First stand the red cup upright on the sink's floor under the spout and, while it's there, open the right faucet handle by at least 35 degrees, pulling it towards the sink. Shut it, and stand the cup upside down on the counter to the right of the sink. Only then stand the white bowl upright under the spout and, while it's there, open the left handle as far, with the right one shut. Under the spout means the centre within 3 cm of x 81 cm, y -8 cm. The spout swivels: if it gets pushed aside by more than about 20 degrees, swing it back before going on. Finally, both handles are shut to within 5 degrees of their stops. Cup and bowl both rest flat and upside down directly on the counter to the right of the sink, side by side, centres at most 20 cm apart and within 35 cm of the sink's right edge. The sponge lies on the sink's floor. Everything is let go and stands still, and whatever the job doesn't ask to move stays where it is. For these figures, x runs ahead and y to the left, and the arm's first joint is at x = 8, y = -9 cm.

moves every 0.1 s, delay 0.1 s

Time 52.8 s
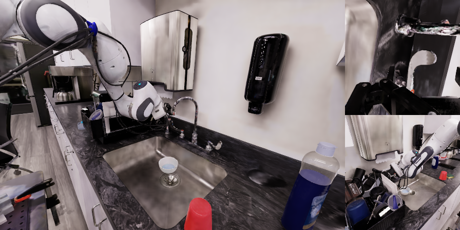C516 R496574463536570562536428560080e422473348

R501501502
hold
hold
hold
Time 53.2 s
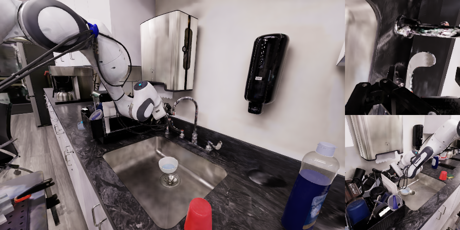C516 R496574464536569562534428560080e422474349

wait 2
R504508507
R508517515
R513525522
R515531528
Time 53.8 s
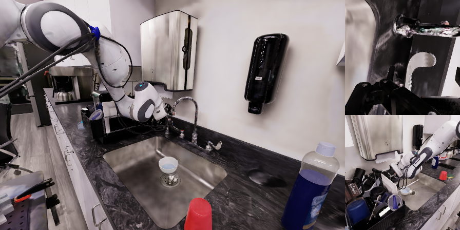C516 R497576465536569563534428560080e423477350

R515534531
R516534533
R512524525
R509515518
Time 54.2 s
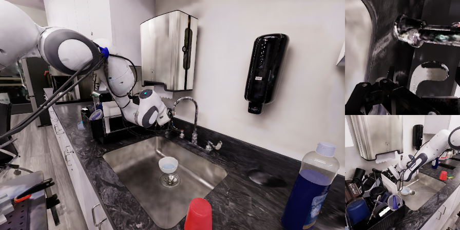C516 R501585472536568563534427559080e426487354

R503515507
R499519499
R493519490
R490517483
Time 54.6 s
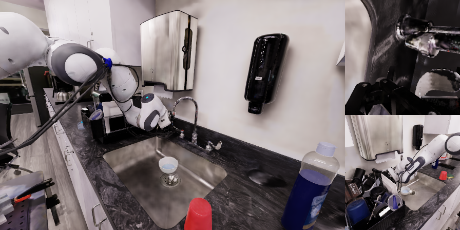C516 R502590474536568564535427559080e427493355

R488510476
R485509468497500501500
R486509469496500501500
R487509465495500502500
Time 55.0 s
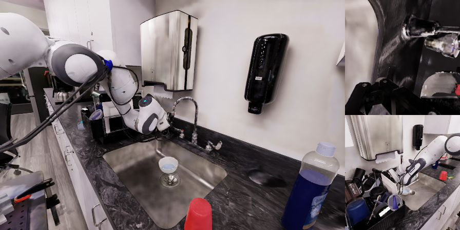C516 R501591472537566566534425557081e427493355

R489509463494500502500
R490509463494500502500
R490508468495500502500
R491508470495500502500
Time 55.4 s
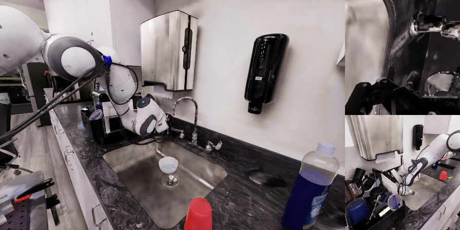C516 R500591467537566565534425557081e428490353

R491507473495500502500
R492507474495499502500
R492507474495499502500
R492506474496499501500
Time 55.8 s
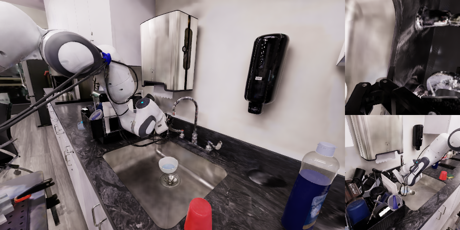C516 R500591463537567564535426557081e428488352

R492506475496499502500
R491506478496499502500
R490506482496499502500
R490505485496499502500
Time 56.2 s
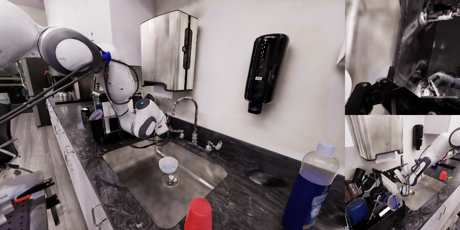C516 R501592460538567564535426557081e429487350

R489505487496499502500
R489505487496499502500
R489505487496499502500
R489505488496499501500
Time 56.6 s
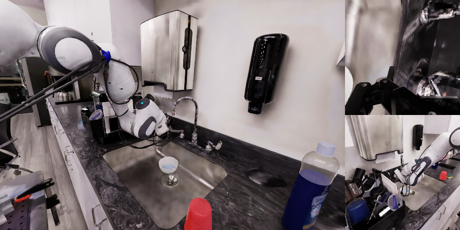C516 R501592459538567564535426557081e429486350

R489505490496498501500
R489505492497498501500
R489506495497499502500
R490507496498499502500
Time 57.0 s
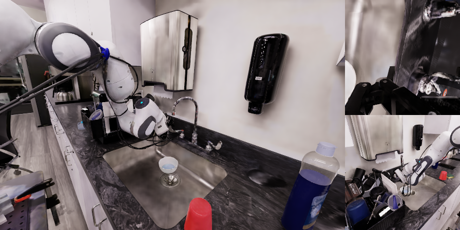C516 R500591457537568563534426559081e429485349

R491507497
R492507498
R492507498
R492507498
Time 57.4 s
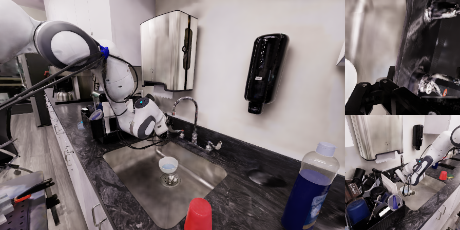C516 R500591457537568563534427559081e429484349

R493507499
R498494496501504501486
R503481493503508499486
R508469490505511498474
R511461489506514497484
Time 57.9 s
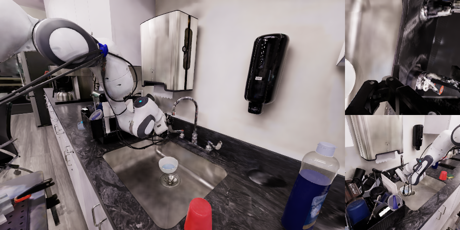C516 R500589456539567563535426557067e427482349

R507461504507509496482
R502464520507503496489
R500472535506500497504
R502479542505499498508
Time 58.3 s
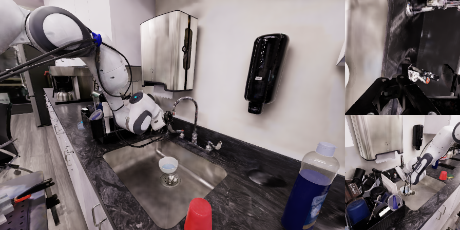C516 R500582456544564563536423553048e422478351

R506482538505500498507
R512484541505501499508
R517484543505502499508
R520484543505502499506
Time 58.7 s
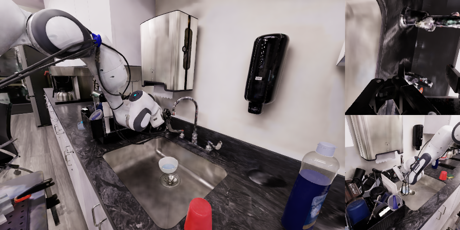C516 R498580462543564564534423554061e421479353

R520485541505502498500
R523485537505503498500
R524485533505503498500
R525485529505503498500
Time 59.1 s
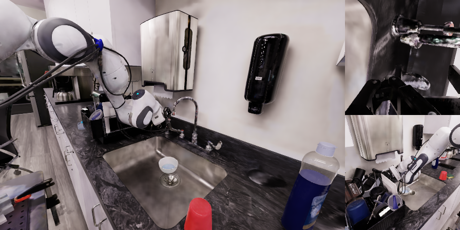C516 R498580469541564565534423554064e421482356

R525485524505504498500
R525485522505504498500
R523487522505503498500
R521489523504503498500
